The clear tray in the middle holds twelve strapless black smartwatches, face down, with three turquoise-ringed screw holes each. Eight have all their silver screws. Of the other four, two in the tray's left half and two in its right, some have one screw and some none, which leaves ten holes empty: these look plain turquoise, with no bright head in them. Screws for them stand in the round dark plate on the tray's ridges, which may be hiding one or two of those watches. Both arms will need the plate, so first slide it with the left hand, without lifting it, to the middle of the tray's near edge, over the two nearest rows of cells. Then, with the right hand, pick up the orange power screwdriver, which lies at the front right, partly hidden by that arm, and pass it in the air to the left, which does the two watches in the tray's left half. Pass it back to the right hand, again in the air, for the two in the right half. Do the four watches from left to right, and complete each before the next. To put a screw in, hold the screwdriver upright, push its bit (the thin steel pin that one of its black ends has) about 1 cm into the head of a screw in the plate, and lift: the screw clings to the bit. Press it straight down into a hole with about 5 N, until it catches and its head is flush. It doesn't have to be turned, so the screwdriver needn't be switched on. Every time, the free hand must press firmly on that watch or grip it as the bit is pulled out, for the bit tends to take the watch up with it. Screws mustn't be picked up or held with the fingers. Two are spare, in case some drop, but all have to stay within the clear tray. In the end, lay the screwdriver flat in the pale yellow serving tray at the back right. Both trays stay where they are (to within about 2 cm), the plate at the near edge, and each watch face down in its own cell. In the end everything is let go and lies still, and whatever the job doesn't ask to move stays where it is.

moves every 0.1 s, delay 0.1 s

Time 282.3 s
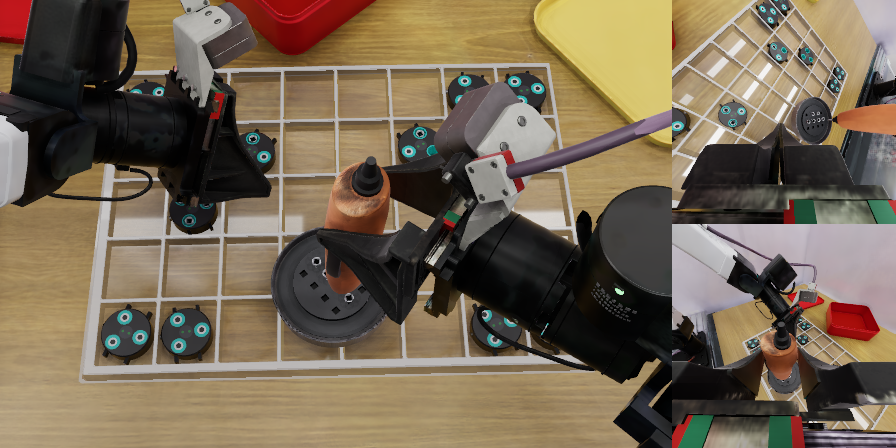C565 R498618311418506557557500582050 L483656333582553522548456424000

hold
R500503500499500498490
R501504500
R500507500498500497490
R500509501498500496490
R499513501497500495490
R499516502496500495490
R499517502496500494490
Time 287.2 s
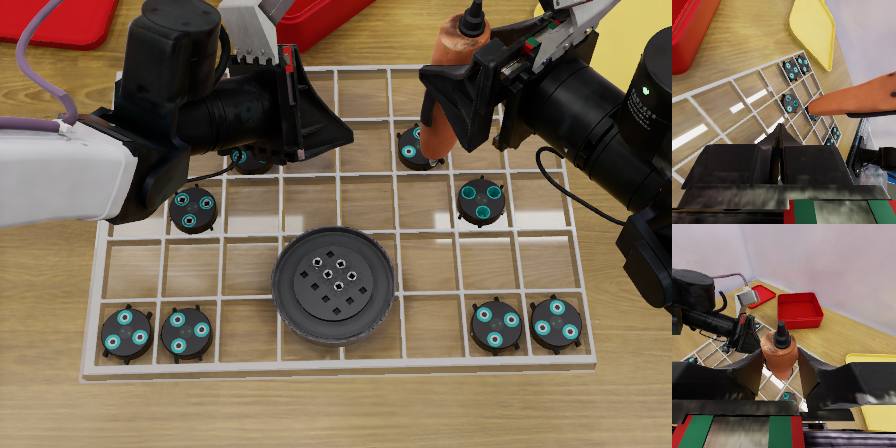C565 R519626349438509578578502562050 L501660350577541548563440451000

R502486513505499499490 L508490503505501498500
R501485511505499500490 L505493503504500499500
R501483509505499500490 L502496502
R501483507505498500490
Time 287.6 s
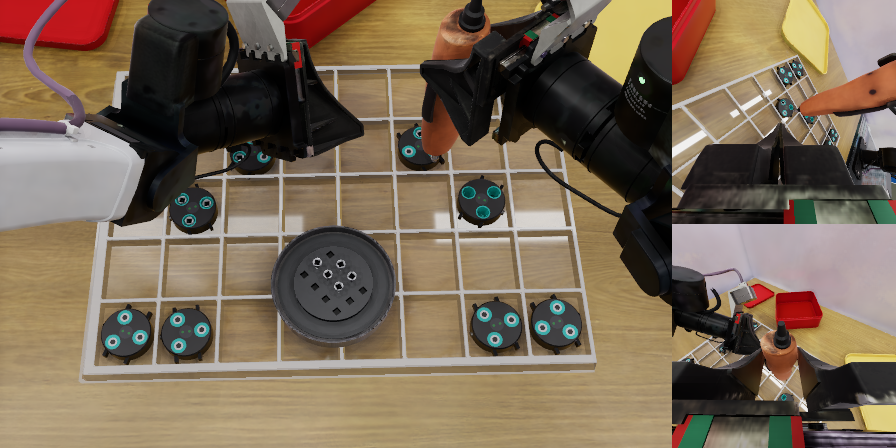C565 R519627351438510578578502562050 L503658350578538549562441448000

R500482506506498500490
R500482506506498500490
R500482506506498500490
R500484506505499500490
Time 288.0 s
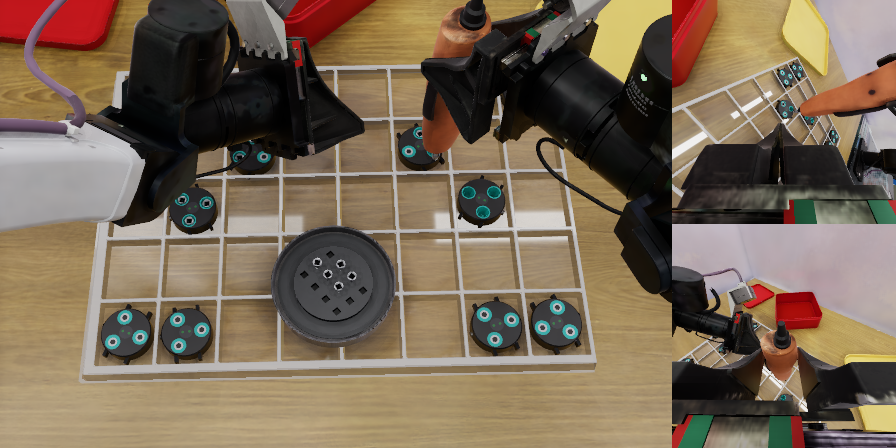C565 R520626352438510578578501562050 L503657351578538550562441448000

R500489503504499500490
R500496501
hold
hold
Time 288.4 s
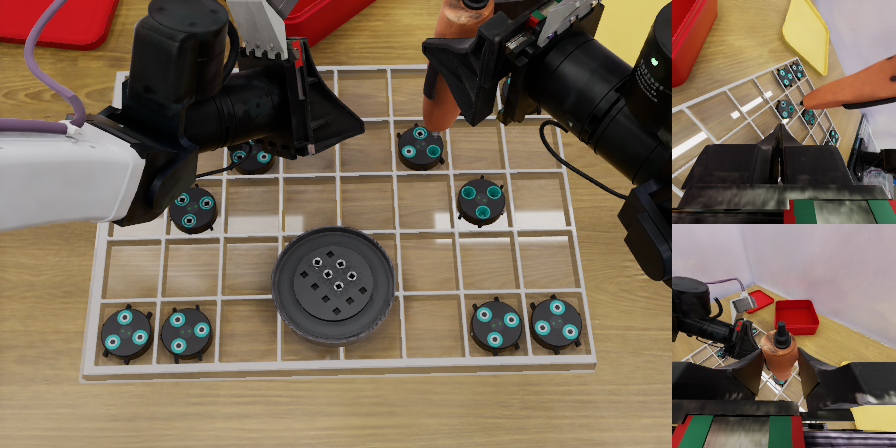C565 R519622353437506577577499563050 L503657351578538550562441448000

hold
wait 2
L504501505499492500500
L508502510499484499500
L519504510499478499500
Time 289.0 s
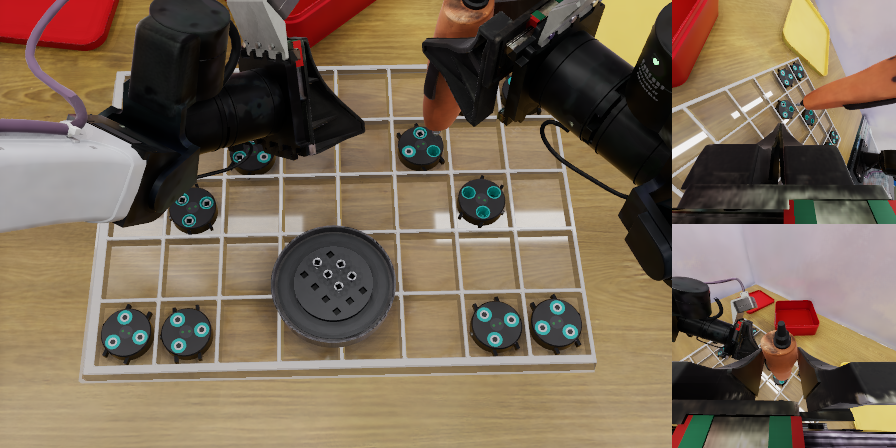C565 R519622353437506577577498564050 L504658351577538552563442449000

R500502499 L527505510499475498500
R500502499 L527508509499480498500
R500502499 L525509510500485498500
R500502499 L514505512501489498500
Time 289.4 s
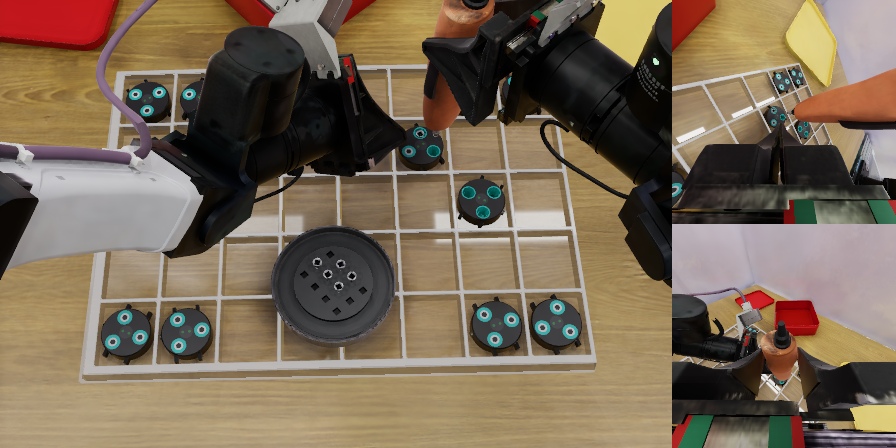C565 R519622353437506577577498564050 L514660349568540562570441460000

R500503499 L508502512501492498500
R500505500498500500490 L503500509501494498500
R499507500497500500490 L502498508501496498500
R499513501496500499490 L500499506501497498500
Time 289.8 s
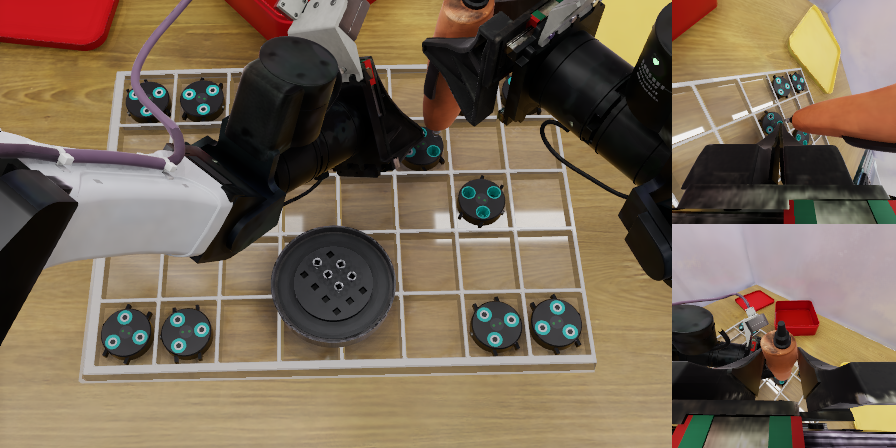C565 R519622353437506577577498564050 L517661351564539566573441464000

R499518502495500499490 L500500505
R498521502494500498490 L500503504500498499500
R499520501494500498490 L500507503
R499518501495500499490 L499511502499499501500
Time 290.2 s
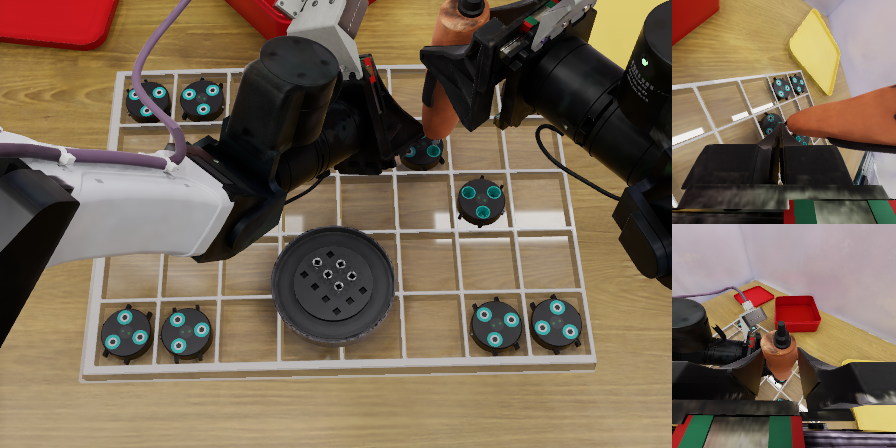C565 R519626354437509577577500564050 L517661352564539567573441465000

R499518500494500499490 L499514501498499501500
R500522499493500498490 L498517500497499502500
R500524498492500498490 L497520499496499503500
R502529495490500497490 L494526495494499505500
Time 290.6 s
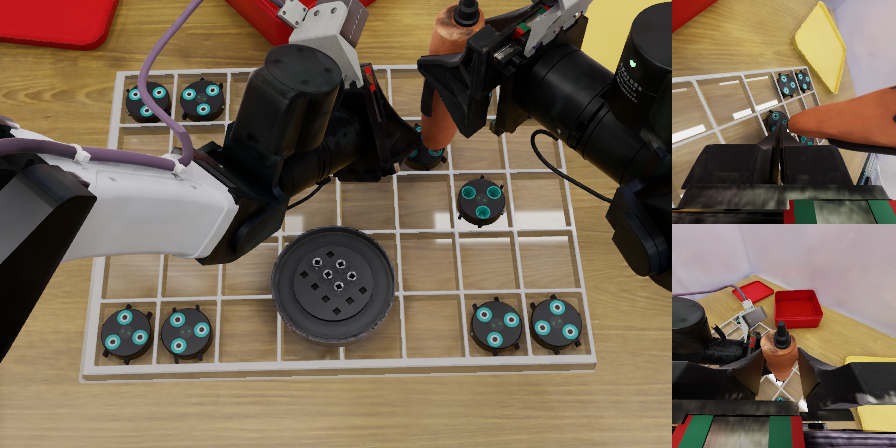C565 R519630354437512577577500564050 L517665351563541566574442466000

R503536492488500496490 L491531491493499506500
R504542489486500495490 L488538487491500508500
R506550487483501494490 L485548483489500510500
R506553486483501493490 L484551482488500510500
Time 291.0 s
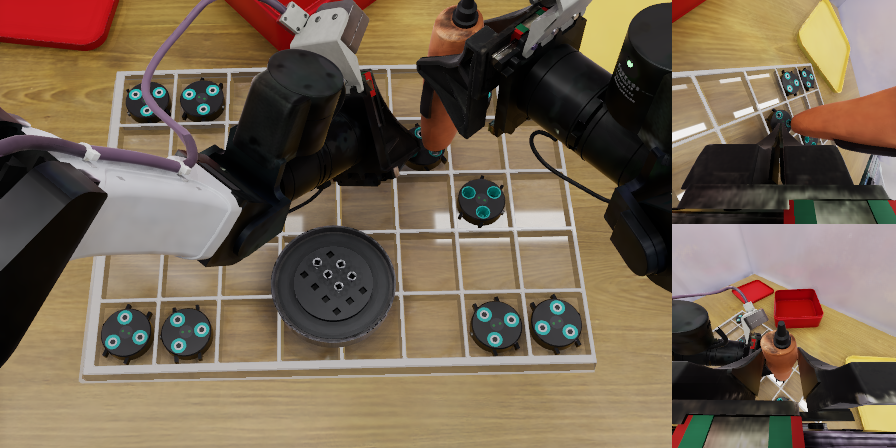C565 R519630354437512577577501564050 L517667351563542566574442467000

R506556485482500493490 L483553480487499511500
R506555485482500493490 L482553479486499512500
R505553486482500494490 L481553479486500512500
R505542488486500495490 L481553479486500513500
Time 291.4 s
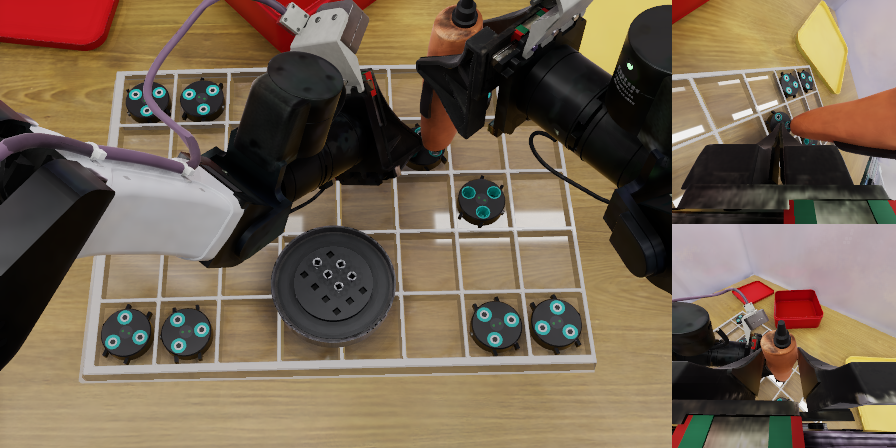C565 R519630354437511577577501564050 L517667352563540566573441466000

R503531491489500496490 L481553478486500512500
R502517494493500498490 L481553478486500513500
R501503497497500499490 L481553478486500513500
R501503497497500499490 L481553478486500513500
R501497497498500500490 L481553478486500513500
R501491497500500500490 L481553478486500513500
R501486496501500501490 L481553478486500513500
R502481495502500501490 L481553478486500513500
R502475494504500502490 L481553478486500513500
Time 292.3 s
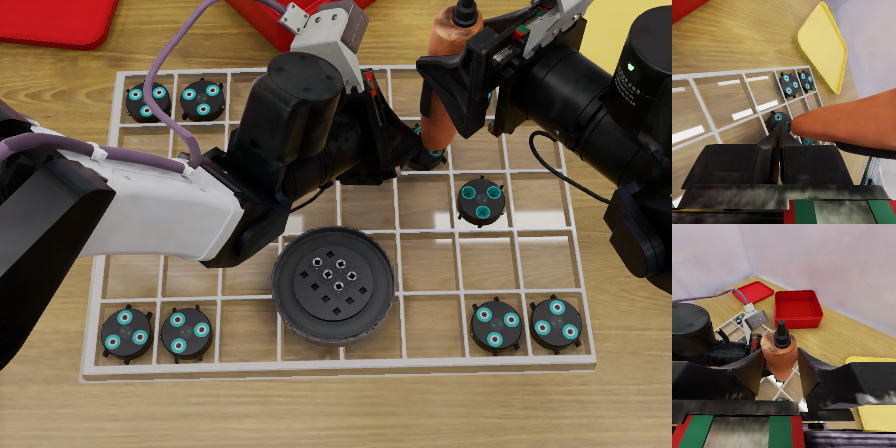C565 R519630354437511577577501564050 L517667352563540566573441466000

R502473493504500502490 L481553478486500513500
R502475494504500502490 L481553478486500513500
R502479494503500502490 L481553478486500513500
R501486495 L481553478485500513500
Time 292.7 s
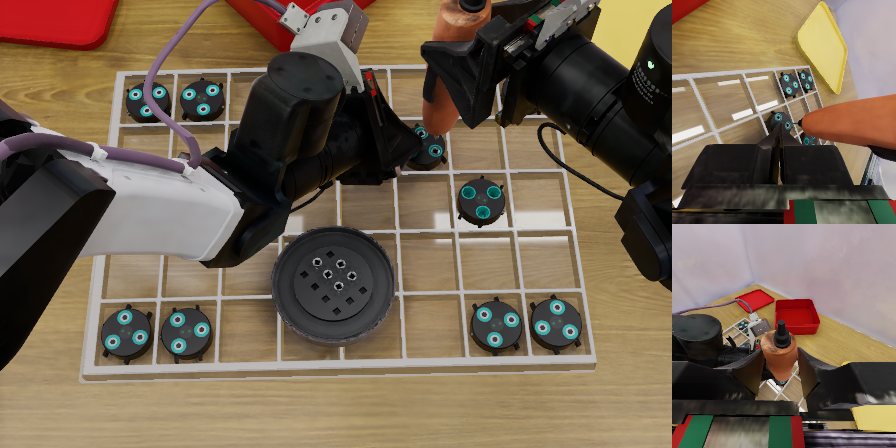C565 R519623353437506577577499564050 L517667352563540566573441466000

R501488496 L481553478486500513500
R501488496501500501490 L481553478486500513500
R502486495 L481553478486500513500
R502483495502500501490 L481553478486500513500
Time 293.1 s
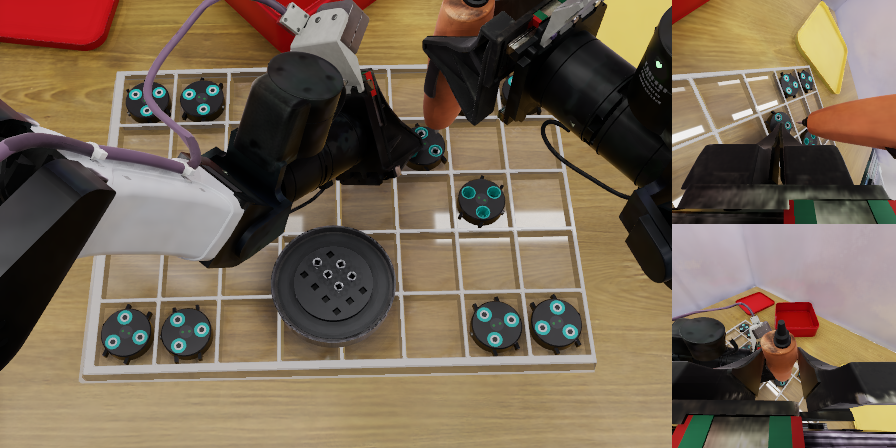C565 R519621353437504577577498564050 L517667352563540566573441466000

R502484495 L481553478486500513500
R501487496 L481553478485500513500
R501491497 L481553478485500513500
R500494497 L481553478486500513500
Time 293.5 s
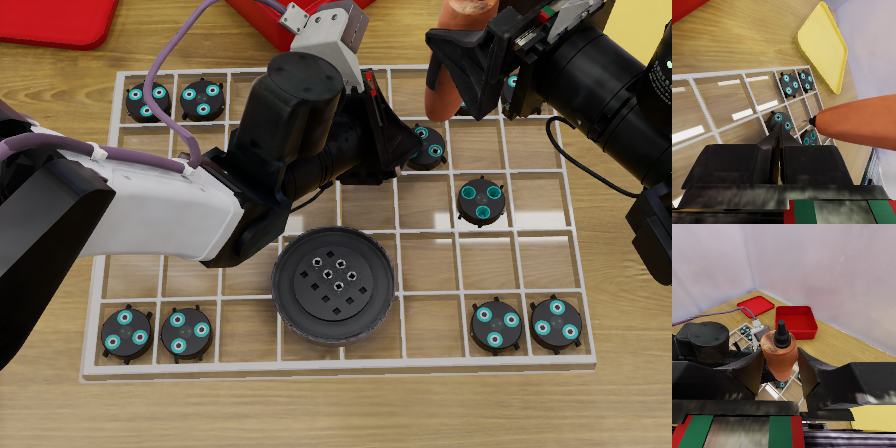C565 R520618352437502577577497564050 L517667352563540566573441466000

R500494498 L481552479486500512500
R500493498 L481553478486500513500
R500493498 L481553478485500513500
R500493498 L481553478485500513500
